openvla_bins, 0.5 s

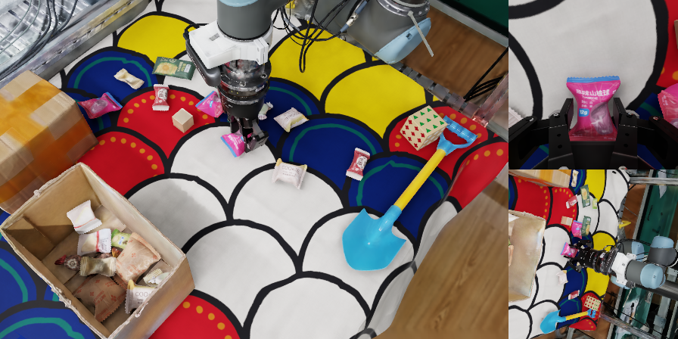R -24 -64 865, -3 49 87, -53 -75 40, 49. Camera 744, 4 -49 -87

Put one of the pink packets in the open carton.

128 102 77 128 128 128 141
